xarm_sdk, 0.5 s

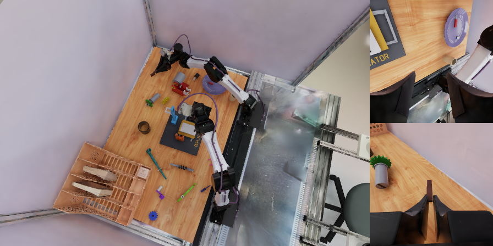R 647 -361 65, 60 80 0, 80 -60 0, 9. L 262 -137 197, 28 -60 -75, -11 -79 60, 54. Camera 214 303 1349, 10 -28 -95, -94 -34 0
right.set_servo_cartesian([647.5, -361.5, 64.6, -131.0, -89.7, 3.9])
right.set_gripper_position(95)
left.set_servo_cartesian([261.6, -137.2, 197.5, 141.4, -16.8, 5.5])
left.set_gripper_position(548)

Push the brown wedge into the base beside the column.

right.set_gripper_position(0)
left.set_servo_cartesian([217.7, -99.5, 203.9, 146.6, 12.6, 9.7])
